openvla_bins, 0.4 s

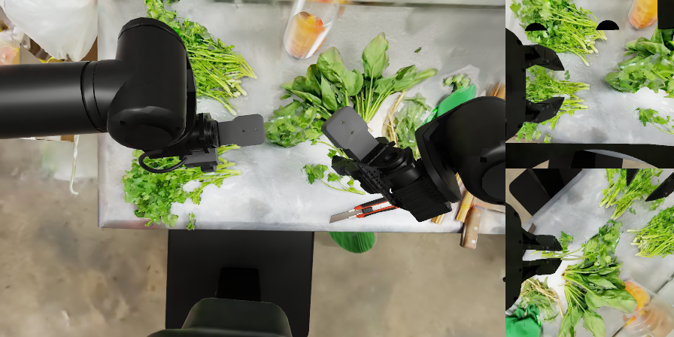R 195 -26 615, -7 -14 99, 71 -70 -5, 16. L -98 -58 636, -5 -10 99, 10 99 10, 64. Camera 749, 2 4 -100

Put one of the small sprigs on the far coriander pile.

93 113 126 132 126 129 31 107 153 131 124 133 114 154
